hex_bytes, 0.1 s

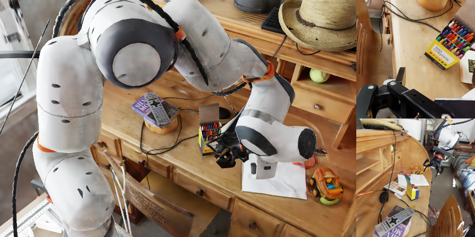R 153 777 688, -40 70 59, 63 -25 73, 85. Camera 935, 0 69 73, 100 -1 0

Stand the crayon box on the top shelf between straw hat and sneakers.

7E77FD85F7808588AC000
